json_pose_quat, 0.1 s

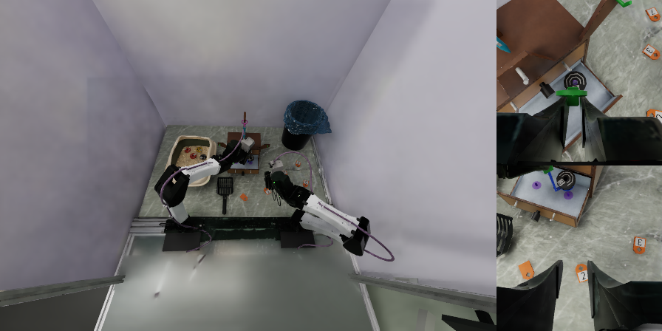R 219 -150 170, 82 27 -51, 31 -95 0, 35. L 372 -37 156, 65 -60 -47, -68 -73 0, 13. Camera -164 2 957, 50 -5 -86, -2 -100 4
{"right": {"position": [0.219, -0.150, 0.170], "rotation": [0.078, -0.857, -0.137, -0.491], "gripper": 0.035}, "left": {"position": [0.372, -0.037, 0.156], "rotation": [0.189, 0.797, -0.312, 0.482], "gripper": 0.013}}

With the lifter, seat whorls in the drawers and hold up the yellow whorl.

{"right": {"rotation": [0.079, -0.857, -0.137, -0.490]}, "left": {"position": [0.372, -0.038, 0.155], "rotation": [0.190, 0.796, -0.314, 0.481], "gripper": 0.000}}
